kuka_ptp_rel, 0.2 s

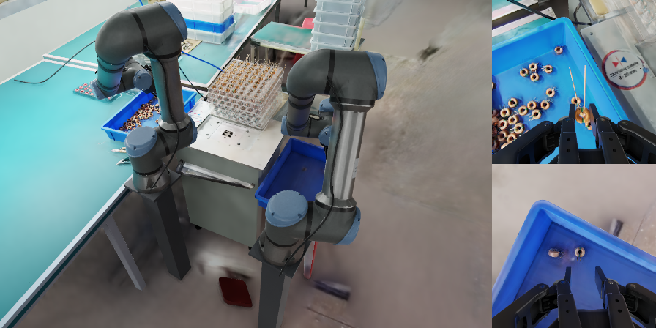R joints -68 -120 -120 -28 80 80, 546 -263 -58, 9 -15 -98, -86 -51 0, 33. L joints -20 -86 -139 -41 60 83, 371 537 90, 48 -13 -87, -25 -97 0, 20. Camera -547 -486 962, 61 37 -70, 52 -85 0

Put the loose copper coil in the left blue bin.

R: PTP_REL {A1 -0.11, A2 -1.28, A3 0.07, A4 1.17, A5 -0.01, A6 -0.13}
R: GRIP(32.8)
L: PTP_REL {A1 0.72, A2 -4.13, A3 1.47, A4 1.82, A5 -0.20, A6 1.16}
L: GRIP(0.1)
